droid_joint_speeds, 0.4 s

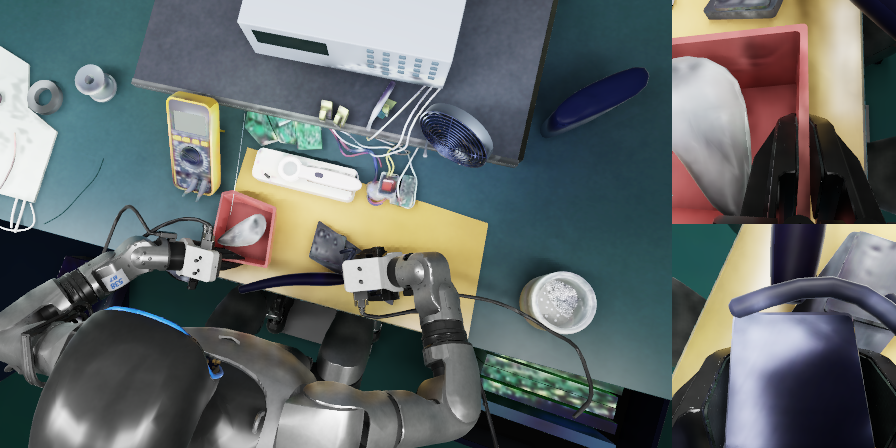R joints -18 -50 31 5 -1 -14 71, 154 -124 34, -23 59 -78, 94 34 -2, 56. L joints 9 69 -27 -22 -9 -5 -33, 129 95 51, 12 -74 -66, -99 -5 -12, 5. Camera 183 -153 876, 6 11 -99, 24 -97 -9

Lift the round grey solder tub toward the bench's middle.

[0.00, 0.00, 0.00, 0.00, 0.00, -0.01, -0.01, 0.00, 0.00, 0.00, -0.01, -0.01, 0.02, 0.01, 0.01, 0.67]
